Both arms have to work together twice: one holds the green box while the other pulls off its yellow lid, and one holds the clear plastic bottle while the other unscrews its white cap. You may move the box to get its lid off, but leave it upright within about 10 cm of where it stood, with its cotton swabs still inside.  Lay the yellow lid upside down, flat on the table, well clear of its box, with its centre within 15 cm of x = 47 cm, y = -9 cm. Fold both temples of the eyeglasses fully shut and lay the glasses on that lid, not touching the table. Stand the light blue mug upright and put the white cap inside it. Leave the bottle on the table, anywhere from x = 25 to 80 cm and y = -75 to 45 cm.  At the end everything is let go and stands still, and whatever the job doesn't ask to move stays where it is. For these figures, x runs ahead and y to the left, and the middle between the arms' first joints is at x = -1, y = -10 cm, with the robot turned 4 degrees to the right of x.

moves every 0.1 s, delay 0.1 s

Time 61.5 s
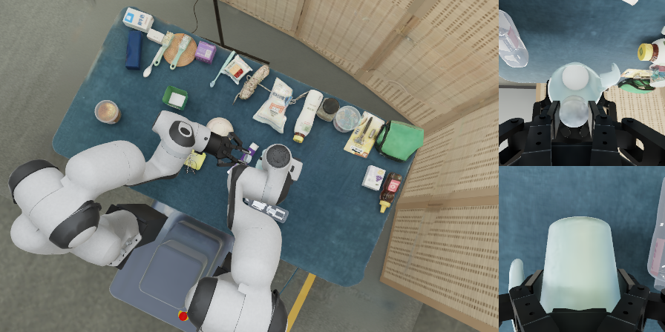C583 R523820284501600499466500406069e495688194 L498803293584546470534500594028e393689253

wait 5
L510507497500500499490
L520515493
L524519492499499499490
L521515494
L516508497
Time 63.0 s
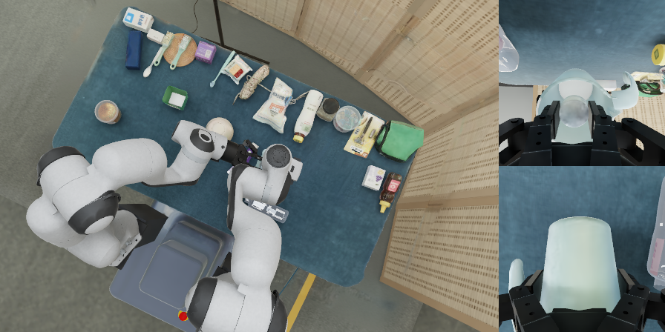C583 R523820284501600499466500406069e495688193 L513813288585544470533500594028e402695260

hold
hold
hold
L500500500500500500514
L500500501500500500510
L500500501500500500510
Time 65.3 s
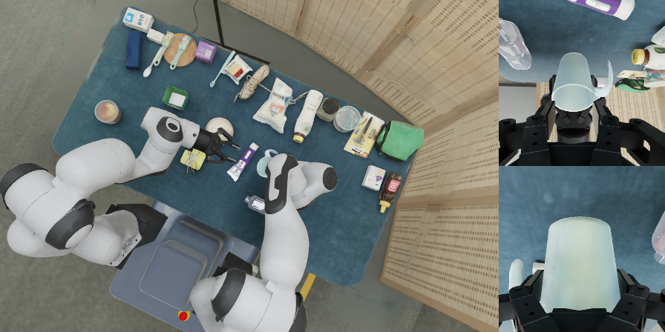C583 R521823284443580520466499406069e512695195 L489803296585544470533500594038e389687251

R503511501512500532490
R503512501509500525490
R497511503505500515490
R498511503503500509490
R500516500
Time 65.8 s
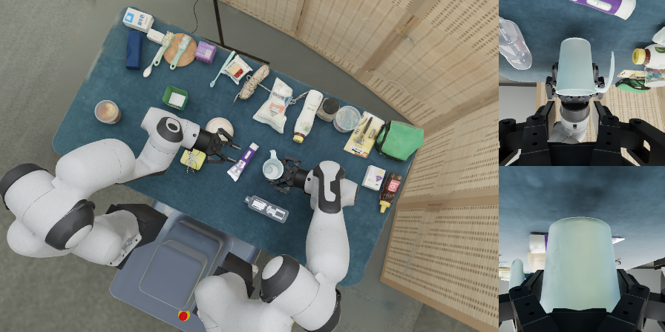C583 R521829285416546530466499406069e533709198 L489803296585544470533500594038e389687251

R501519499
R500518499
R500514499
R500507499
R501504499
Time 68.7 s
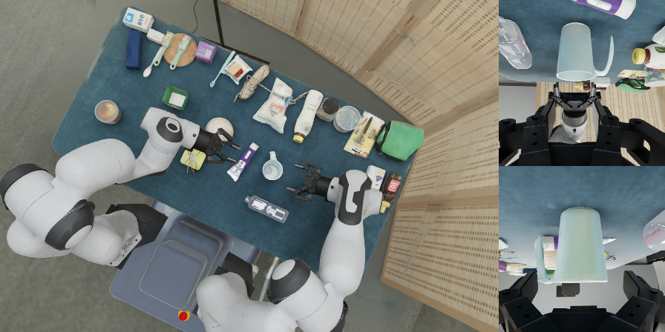C583 R541821278416545530466499406084e537710193 L489802296585544470533500594038e389687251

hold
R499502501
hold
hold
hold
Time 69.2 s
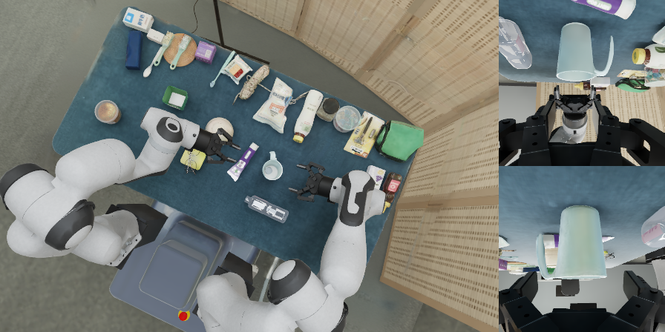C583 R541821278416545530466499406084e537710193 L489802296585544470533500594038e389687251

hold
hold
hold
hold
hold
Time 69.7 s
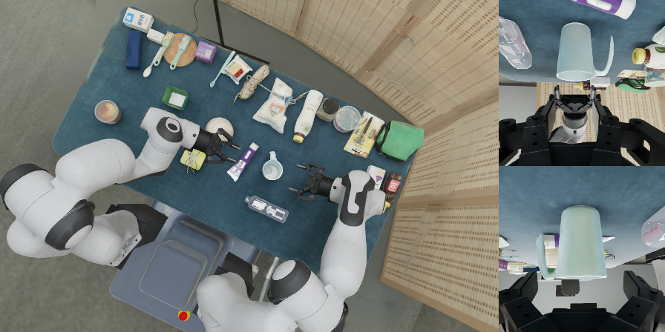C583 R541821278416545530466499406084e537710193 L489802296585544470533500594038e389687251

hold
hold
hold
hold
hold
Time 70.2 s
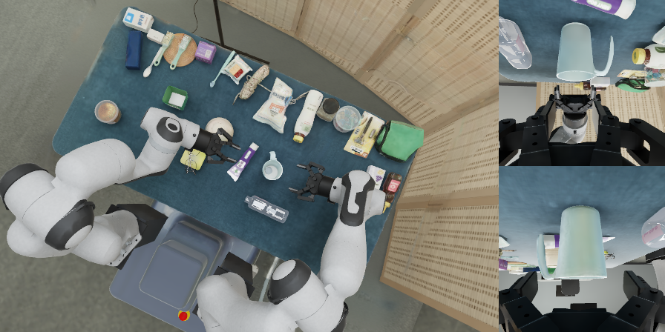C583 R541821278416545530466499406084e537710193 L489802296585544470533500594038e389687251

hold
hold
hold
hold
hold
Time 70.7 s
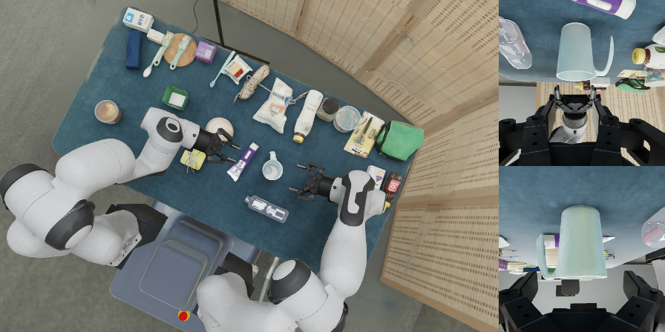C583 R541821278416545530466499406084e537710193 L489802296585544470533500594038e389687251

done
